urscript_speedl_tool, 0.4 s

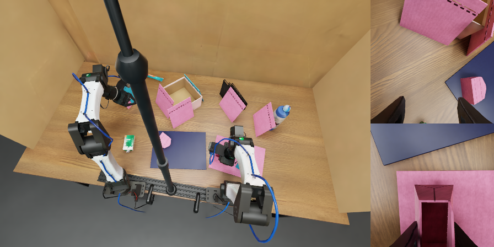R 197 925 291, -19 98 9, 31 -3 95, 30. L -258 785 537, 52 82 23, 75 -31 -58, 47. Camera 1003, 1 89 46, 100 -1 0

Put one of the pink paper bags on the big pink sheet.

speedl(in_tool([-0.014, 0.000, 0.031, -0.01, 0.00, 0.02]), a=5) # right
rq_move(204) # right
speedl(in_tool([0.000, 0.000, 0.000, 0.00, 0.00, 0.00]), a=5) # left
rq_move(132) # left
